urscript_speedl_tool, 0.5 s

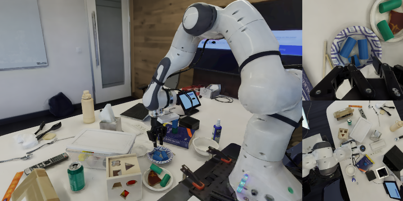R 55 566 838, 9 97 -23, -74 -9 -67, 44. Camera 661, 1 34 94, 100 -2 0

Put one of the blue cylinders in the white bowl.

speedl(in_tool([-0.001, 0.013, 0.032, 0.01, 0.02, -0.06]), a=5)
rq_move(128)
